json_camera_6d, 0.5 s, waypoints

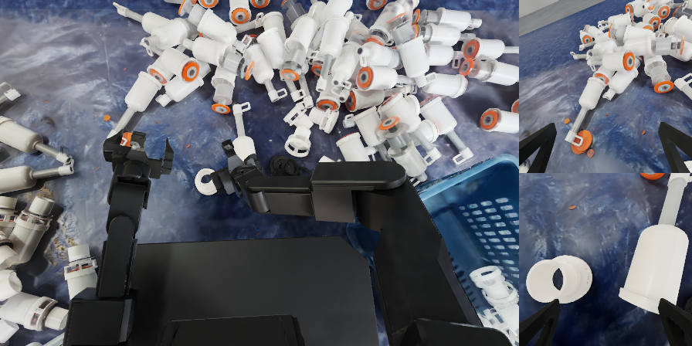R -83 -10 866, -35 -22 91, 87 -43 23, 93. L -278 -83 702, -6 -79 61, 94 16 30, 99. Camera 955, 5 -26 -96
{"right": {"position": [-0.083, -0.010, 0.866], "rotation": [-0.339, -0.877, -0.341, 0.874, -0.428, 0.232], "gripper": 0.093}, "left": {"position": [-0.278, -0.083, 0.702], "rotation": [0.335, -0.596, -0.729, 0.940, 0.161, 0.300], "gripper": 0.099}}

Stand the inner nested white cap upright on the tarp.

{"right": {"position": [0.060, -0.087, 0.890], "rotation": [0.094, -0.994, -0.047, 0.991, 0.089, 0.096], "gripper": 0.094}, "left": {"position": [-0.278, -0.083, 0.702], "rotation": [0.335, -0.596, -0.729, 0.940, 0.161, 0.300], "gripper": 0.099}}
